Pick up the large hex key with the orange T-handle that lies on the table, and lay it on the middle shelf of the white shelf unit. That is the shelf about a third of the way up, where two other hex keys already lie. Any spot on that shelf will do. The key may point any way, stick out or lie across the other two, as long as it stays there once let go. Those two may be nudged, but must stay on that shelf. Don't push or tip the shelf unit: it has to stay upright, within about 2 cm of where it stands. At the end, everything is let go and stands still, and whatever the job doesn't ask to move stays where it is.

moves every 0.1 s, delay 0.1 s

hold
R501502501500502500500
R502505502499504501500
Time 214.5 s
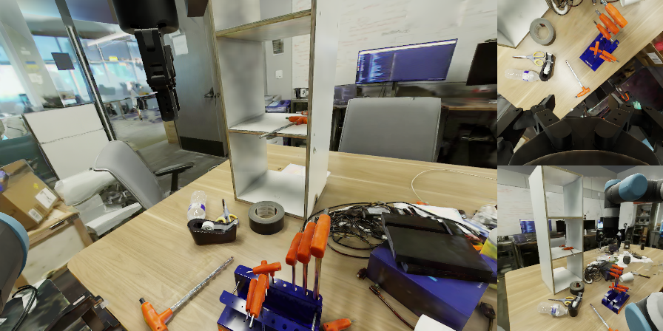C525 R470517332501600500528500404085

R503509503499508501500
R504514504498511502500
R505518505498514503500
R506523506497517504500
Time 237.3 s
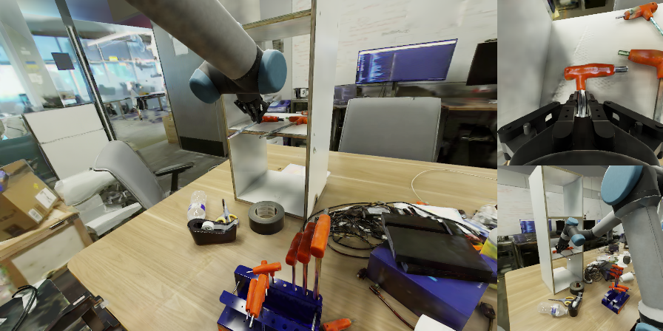C525 R505542435519582555585514449010

R500499500501500500526
R500499500501500499521
R500499500500500500506
hold
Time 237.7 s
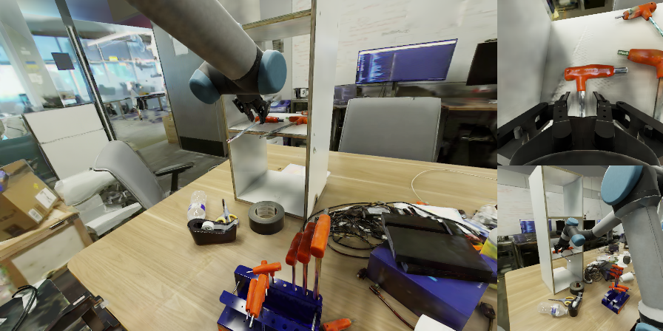C525 R505542435519581555585514449036

hold
hold
hold
hold
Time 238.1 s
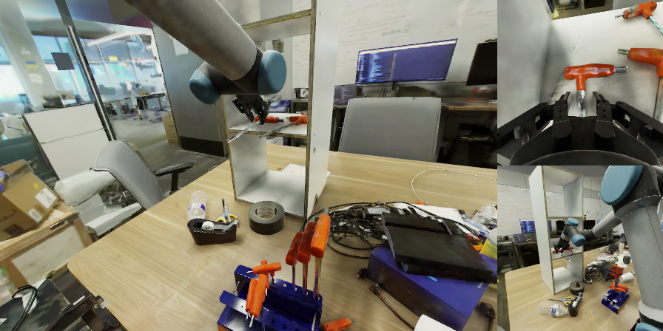C525 R505542434519582554585514449036

R500498501
hold
R499494497501500499516
R498489494501500499516
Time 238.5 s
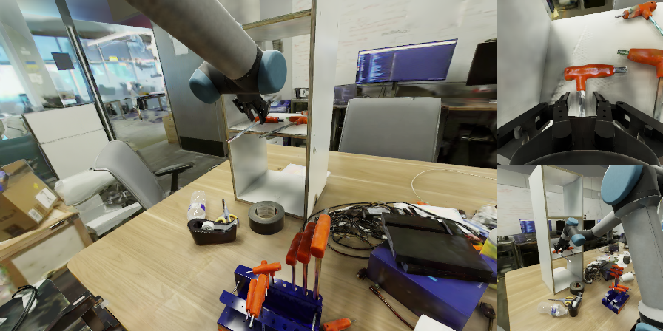C525 R505542434519582554585514449036

R496485491501500499516
R496487491500500500516
R496486489500500500524
R496486488500500500517
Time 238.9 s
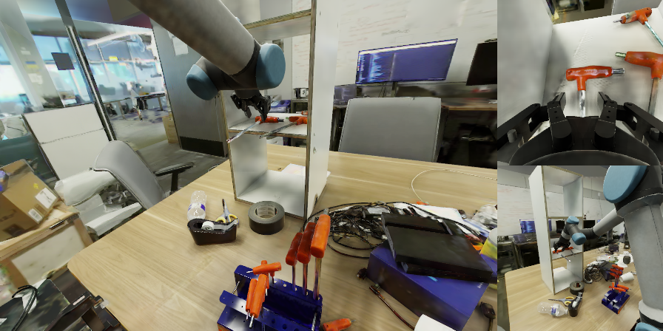C525 R505539433520581555585514449052

R495485486500500500517
R495484485500500500517
R494483485499500500508
R495487488
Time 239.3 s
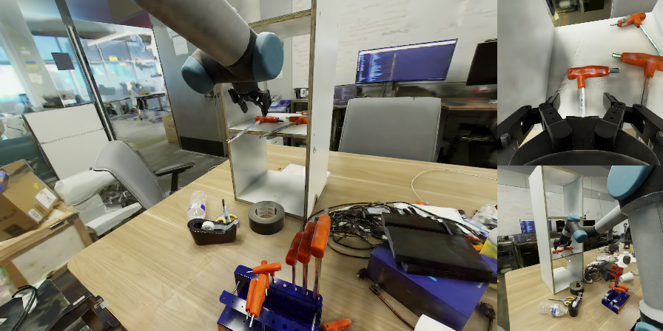C525 R504534430520581555585514449069

R495487488499499501516
R495487487500499501516
R495485486500499500516
R495484485500500500516
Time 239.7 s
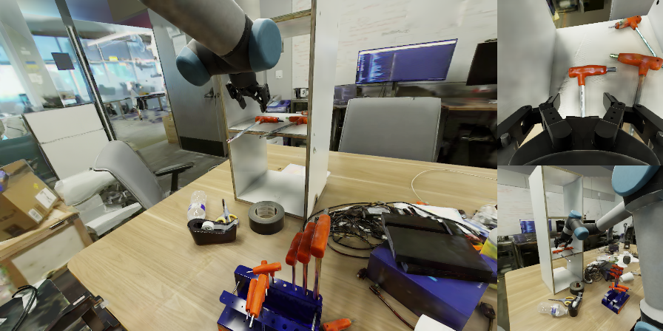C525 R503530428520581555585514449073

R495483485500500500508
R496487488
R497492491
R498497494
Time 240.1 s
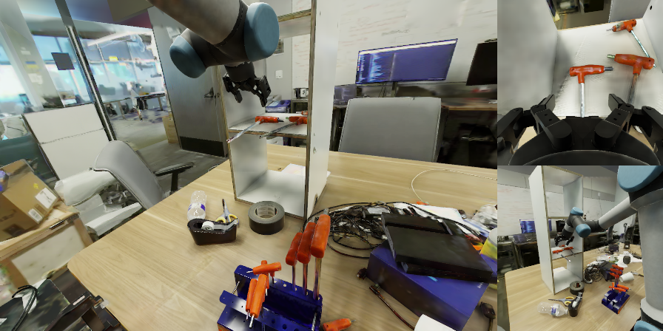C525 R502526425520581555585514449085

R498500496
R499502497
R499502498
R499502499
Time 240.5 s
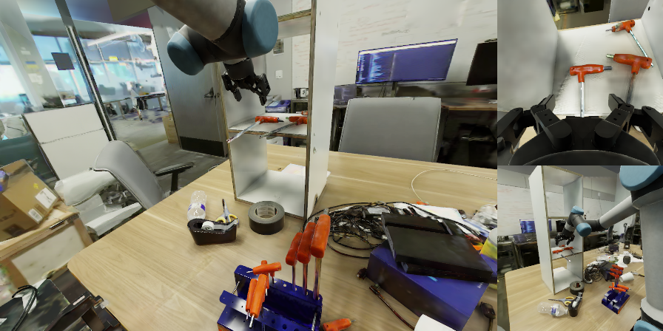C525 R501525424520581555585514449085

hold
hold
hold
hold
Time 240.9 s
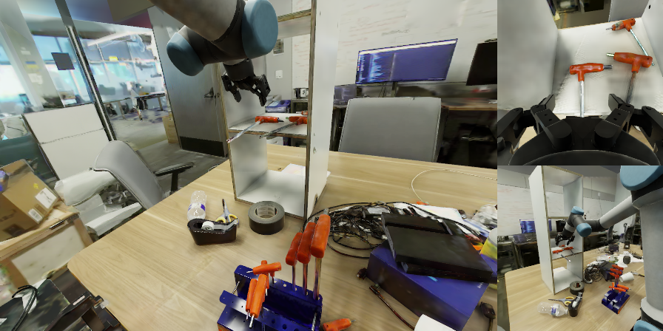C525 R501526423520581555585514449085

hold
hold
hold
hold
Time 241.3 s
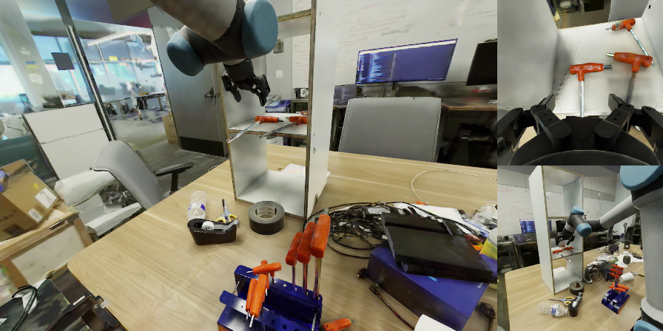C525 R501526423520581555585514449085

hold
hold
hold
hold
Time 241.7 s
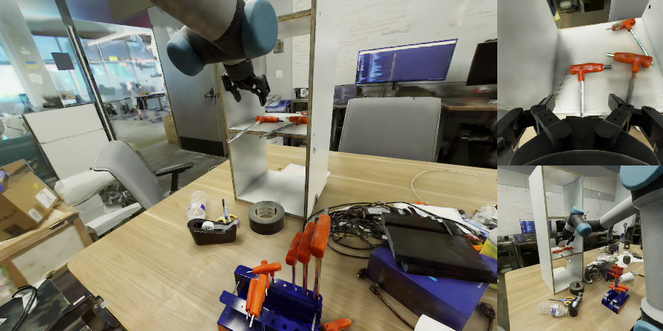C525 R501526424520581555585514449085

hold
hold
hold
hold
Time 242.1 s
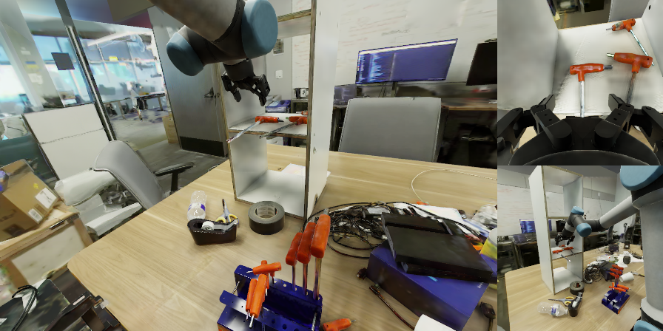C525 R501526424520581555585514449085

done
